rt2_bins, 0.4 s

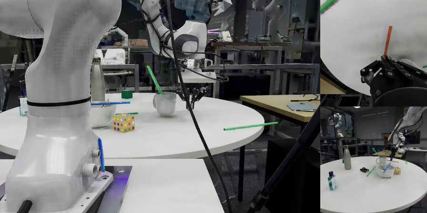R 586 -314 50, 23 0 -97, 3 100 1, 8. Camera -490 -190 262, 98 0 -19, 0 -100 0

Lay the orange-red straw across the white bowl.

0 92 147 192 128 128 193 232
